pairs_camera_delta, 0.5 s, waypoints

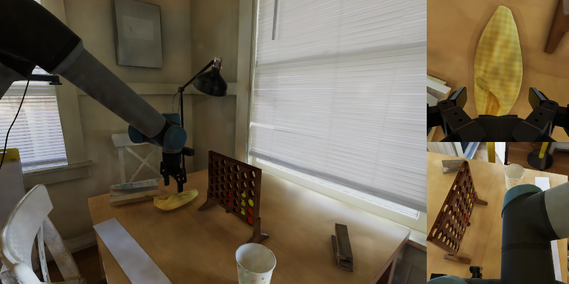R -164 186 855, -1 97 23, 73 16 -67, 85. Camera 466, 1 -97 -23

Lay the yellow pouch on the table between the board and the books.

position x=-15 y=-57 z=-29 rotation rx=+0.1 ry=+0.1 rz=+0.0 grip=+1
